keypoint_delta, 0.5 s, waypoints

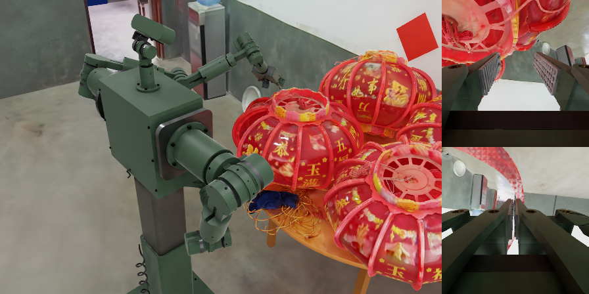R -153 1076 1476, -36 34 87, -90 14 -42, 2. L 243 816 1697, 33 64 69, -89 -3 45, 49. Base. Head 0 34. Camera 1298, 0 56 83, 100 0 0

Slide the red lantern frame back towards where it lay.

R512506496498502497505500501 L500500501495499502503499498 B500500500
